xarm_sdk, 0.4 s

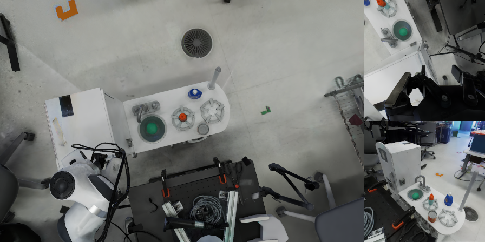R 442 341 491, -1 1 -100, -93 36 1, 63. Camera 497 21 1503, 7 -1 -100, -19 -98 -1
arm.set_servo_cartesian([442.2, 341.4, 491.3, 179.3, 0.2, -110.9])
arm.set_gripper_position(605)

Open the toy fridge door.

arm.set_servo_cartesian([467.2, 385.6, 448.1, 180.1, 0.1, -101.9])
arm.set_gripper_position(559)
